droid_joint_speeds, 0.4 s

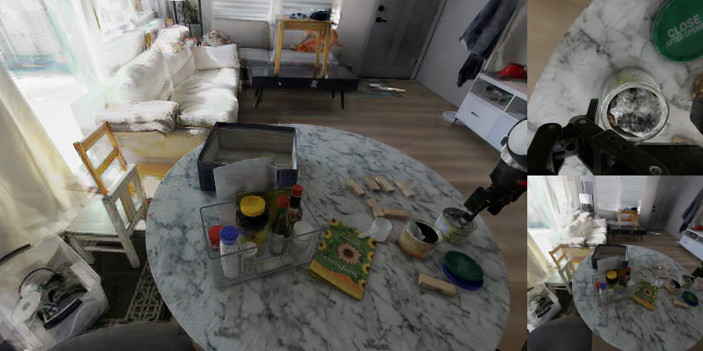R joints -15 6 -24 -143 7 149 -25, 366 -301 105, -1 1 -100, 35 94 0, 87. Camera 374 431 566, 59 -51 -62, -62 -78 5

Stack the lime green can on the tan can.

[0.00, -0.01, 0.00, 0.00, -0.01, 0.00, 0.01, 0.00]
